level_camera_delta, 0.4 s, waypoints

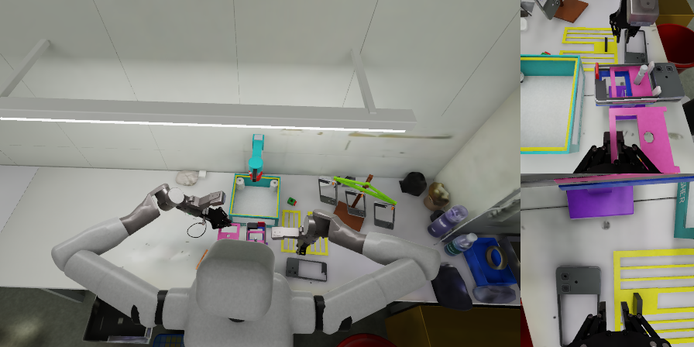R 176 1153 416, -12 99 4, 11 -2 99, 20. L -112 1049 482, 73 67 -7, -6 -4 -100, 8. Camera 1235, 1 82 57, 100 -1 0

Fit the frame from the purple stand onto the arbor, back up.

R561540472497503487499 L567469491503498501492
